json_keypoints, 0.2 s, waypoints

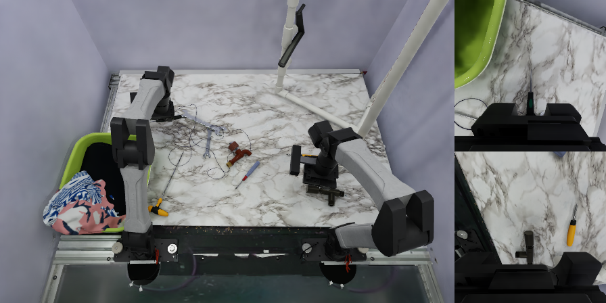R 198 -291 96, 0 0 -100, 98 -19 0, 46. L 485 262 57, 13 27 -95, 96 19 18, 14. Camera -161 44 948, 49 0 -87, 0 -100 0
{"right": {"points": [198.4, -290.8, 216.4, 165.7, -284.6, 96.5, 230.5, -296.8, 96.3]}, "left": {"points": [469.9, 230.2, 171.9, 501.7, 265.8, 60.5, 468.5, 259.1, 54.2]}}

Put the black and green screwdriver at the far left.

{"right": {"points": [198.6, -290.8, 216.5, 165.8, -284.6, 96.6, 230.5, -296.8, 96.4]}, "left": {"points": [468.5, 230.2, 196.8, 498.9, 263.6, 85.1, 479.8, 259.5, 80.5]}}
